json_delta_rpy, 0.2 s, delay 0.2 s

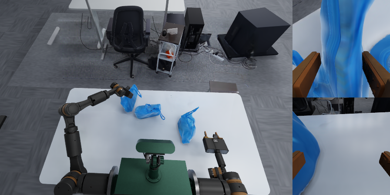R 348 -434 131, 93 -2 -37, -3 -100 -3, 72. L 647 211 152, 32 -19 -93, -50 -87 1, 38. Camera 19 31 1210, 49 2 -87, 4 -100 0

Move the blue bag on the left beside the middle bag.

{"left": {"position": {"x": 1.0, "y": 0.7, "z": -3.0}, "rotation": {"roll": 0.0, "pitch": -0.1, "yaw": 0.0}, "grip": 0.00}}
